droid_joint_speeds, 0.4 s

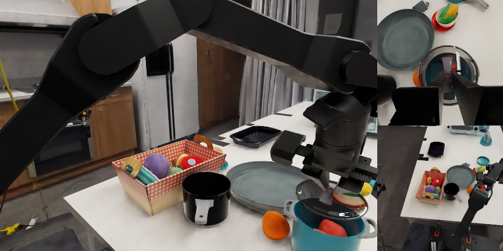R joints -24 137 118 -47 -20 -26, 535 -169 140, 49 17 -86, 15 -98 -10, 9. Camera 109 -312 367, 60 75 -27, 78 -63 -3

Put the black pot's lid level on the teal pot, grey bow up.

[0.03, 0.16, 0.19, -0.16, 0.12, -0.02, 0.97]
